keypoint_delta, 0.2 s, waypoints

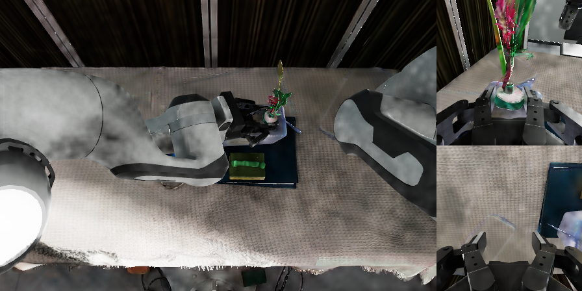R 333 654 307, 1 99 17, -100 0 2, 63. L 138 726 365, 88 35 33, 35 0 -94, 38. Camera 851, 1 93 37, 100 -1 0

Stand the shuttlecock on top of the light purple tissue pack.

R500500500504500500495500500 L500500500502499496499499505
